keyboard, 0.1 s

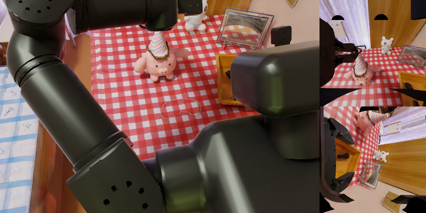R 336 656 646, -26 56 78, 95 -2 32, 108. L 0 554 709, -8 72 69, 8 70 -71, 7. Camera 807, 0 84 54, 100 -1 0

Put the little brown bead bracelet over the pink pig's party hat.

L> f9 s1 x7
